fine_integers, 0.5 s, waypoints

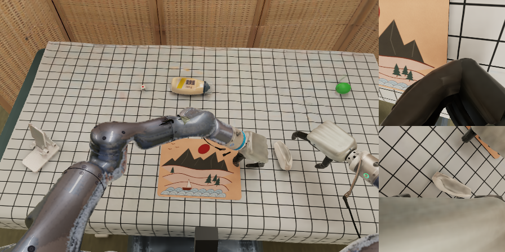R 362 -304 120, -1 35 -94, 75 63 22, 92, tips -20 78 134, -30 154 140, -36 80 97, -44 81 71, -62 81 66. L 346 -130 41, -19 25 -95, 1 -97 -25, 26, tips 0 97 118, 19 119 144, 22 76 85, 36 79 70, 53 80 66. Camera -5 27 871, 51 2 -86, 4 -100 0
36242,-30360,12037,-12017,-26947,-4734,9154,-2014,7781,13411,-3027,15418,14050,-3598,7965,9699,-4383,8115,7133,-6197,8144,6610,34565,-13006,4091,-28740,-513,2661,2554,-10,9675,11768,1876,11884,14436,2204,7635,8471,3569,7948,7040,5340,7973,6576

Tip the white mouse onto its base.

37138,-28889,10982,-8819,-29230,-2212,8911,-2014,7781,13411,-3027,15418,14050,-3597,7965,9698,-4383,8115,7133,-6197,8144,6609,35017,-7745,7916,-28695,-454,2506,4033,37,9542,11995,1882,12265,14543,2204,7635,8471,3567,7949,7036,5340,7973,6576
